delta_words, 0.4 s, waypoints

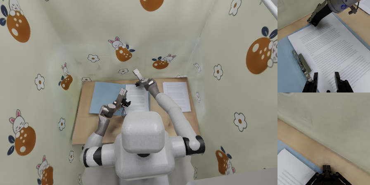R -41 1201 841, -35 74 58, 82 -6 56, 0. L -122 1143 617, 42 66 62, 83 0 -56, 37. Camera 1212, -2 85 52, 100 3 0

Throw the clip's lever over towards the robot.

R right 1 down 3 near 2 tipaway 0 L left 17 up 2 away 60 tipnear 1 ccw 15 close 5
